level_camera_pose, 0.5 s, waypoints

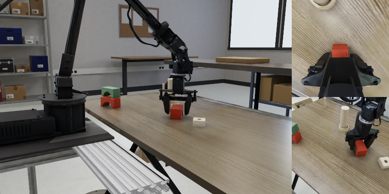R 85 167 695, 0 100 0, 98 0 -22, 40. Camera 186, 0 19 98, 100 0 0
R521542424500600500598500478040

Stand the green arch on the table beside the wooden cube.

R515529427500600500599500490041
